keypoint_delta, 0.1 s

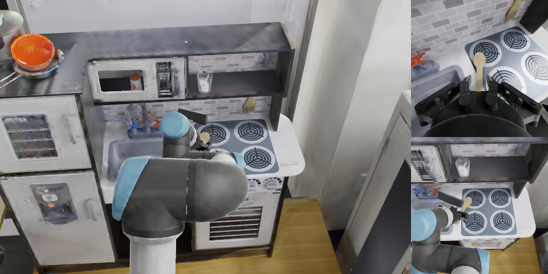R -20 1066 1036, 19 83 52, 94 -1 -34, 42. Camera 1354, 1 70 71, 100 -1 0

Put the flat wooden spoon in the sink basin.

R504510506504500498496500501
